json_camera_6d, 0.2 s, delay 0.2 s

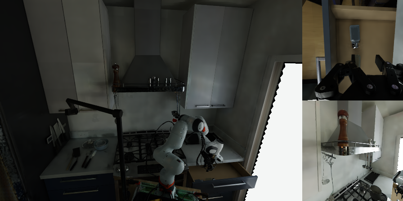R 557 692 1341, -23 91 34, -11 -37 92, 52. Camera 1051, 1 -96 -29
{"arm": {"position": [0.557, 0.692, 1.341], "rotation": [-0.967, -0.175, -0.187, -0.112, -0.369, 0.923], "gripper": 0.052}}

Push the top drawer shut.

{"arm": {"position": [0.588, 0.697, 1.271], "rotation": [-0.977, -0.097, -0.189, -0.079, -0.658, 0.749], "gripper": 0.052}}
